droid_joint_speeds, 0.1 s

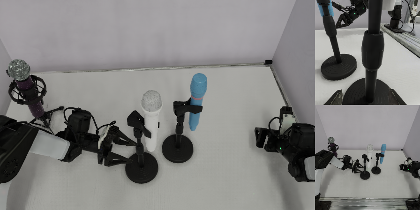R joints -4 96 24 40 -5 7, 388 -411 56, 85 3 -52, 5 99 15, 93. L joints -26 125 60 34 75 30, 318 69 85, -22 -96 -15, -97 22 2, 60. Camera -125 -1 861, 63 -2 -78, -5 -100 0

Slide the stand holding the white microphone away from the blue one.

[0.00, 0.00, 0.00, 0.00, 0.00, 0.00, 0.00, -0.15, 0.11, 0.12, 0.07, -0.02, -0.05, 0.36]
